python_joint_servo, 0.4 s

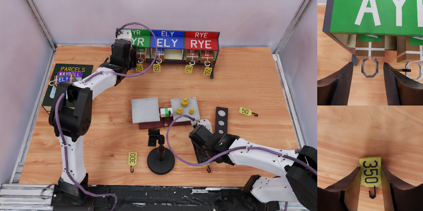R joints 50 73 30 -27 13 31, 159 -152 18, 40 11 -91, 30 -95 2, 31. L joints -18 118 85 2 -17 -7, 556 174 125, 87 2 -50, 1 -100 -3, 46. Camera -164 16 965, 50 1 -86, 2 -100 0
right.servo_j([0.881, 1.276, 0.521, -0.468, 0.220, 0.540])
right.gripper.move(0.031)
left.servo_j([-0.321, 2.064, 1.488, 0.028, -0.296, -0.130])
left.gripper.move(0.046)

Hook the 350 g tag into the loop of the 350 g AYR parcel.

right.servo_j([0.889, 1.271, 0.949, -0.918, 0.164, 0.416])
right.gripper.move(0.019)
left.servo_j([-0.333, 1.858, 1.587, -0.405, -0.279, -0.038])
left.gripper.move(0.045)
